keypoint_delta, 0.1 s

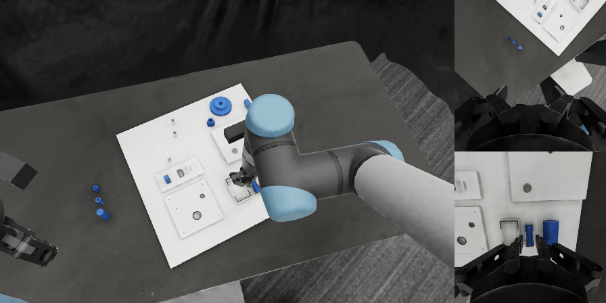R 70 722 270, 0 100 0, 89 0 45, 26. L -291 475 83, 0 100 -2, 91 -1 -42, 85. Camera 774, 0 90 43, 100 0 0

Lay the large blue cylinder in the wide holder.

R500490500482501492517501510 L500500500496500502504500498
